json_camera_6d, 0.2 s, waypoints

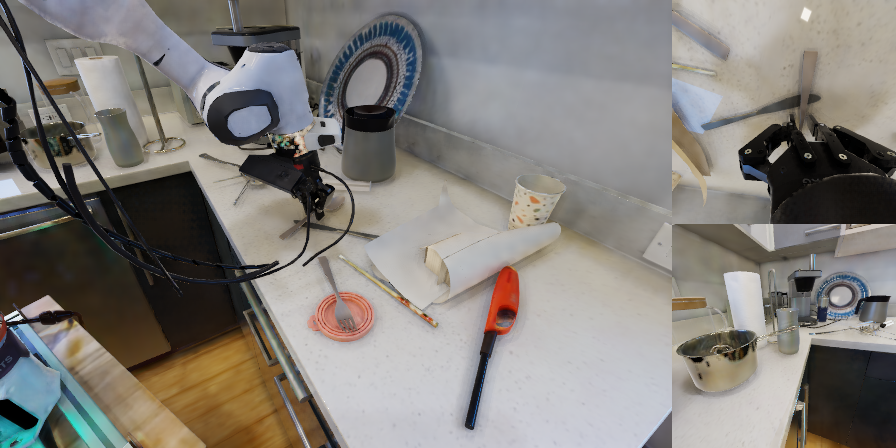R -49 -28 741, 16 71 68, -77 -34 54, 29. Camera 410, -2 -83 -56
{"arm": {"position": [-0.049, -0.028, 0.741], "rotation": [-0.619, 0.609, -0.496, -0.770, -0.344, 0.538], "gripper": 0.029}}

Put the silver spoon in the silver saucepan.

{"arm": {"position": [-0.052, -0.029, 0.739], "rotation": [-0.617, 0.611, -0.495, -0.771, -0.344, 0.536], "gripper": 0.029}}
